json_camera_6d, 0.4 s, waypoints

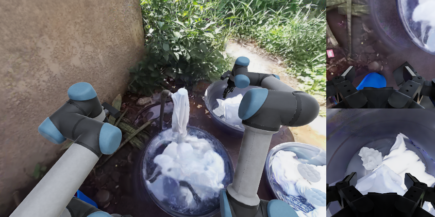R 478 -106 1132, 3 60 80, 72 -57 40, 85. L -251 143 697, 3 69 72, 79 43 -44, 85. Camera 1026, -3 -66 -75
{"right": {"position": [0.478, -0.106, 1.132], "rotation": [-0.695, -0.559, 0.451, 0.718, -0.569, 0.401], "gripper": 0.085}, "left": {"position": [-0.251, 0.143, 0.697], "rotation": [0.616, -0.586, 0.527, 0.787, 0.428, -0.444], "gripper": 0.085}}

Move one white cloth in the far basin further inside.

{"right": {"position": [0.457, -0.054, 1.173], "rotation": [-0.953, -0.218, 0.211, 0.302, -0.730, 0.613], "gripper": 0.085}, "left": {"position": [-0.251, 0.143, 0.697], "rotation": [0.616, -0.586, 0.527, 0.787, 0.428, -0.444], "gripper": 0.085}}
